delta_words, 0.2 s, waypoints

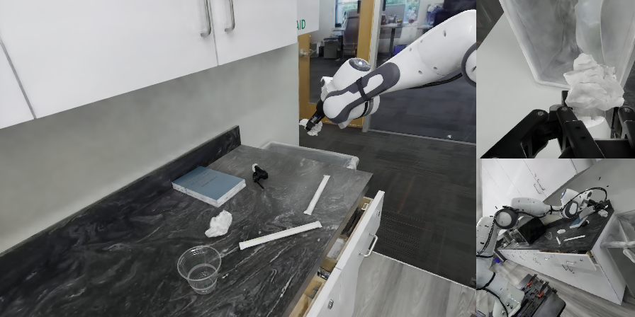R 256 438 1104, -29 76 58, -70 24 -67, 37. Camera 562, -5 45 89, 99 11 0

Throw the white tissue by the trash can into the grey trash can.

R right 21 down 14 away 49 tipaway 2 cw 7 tipleft 5 close 37
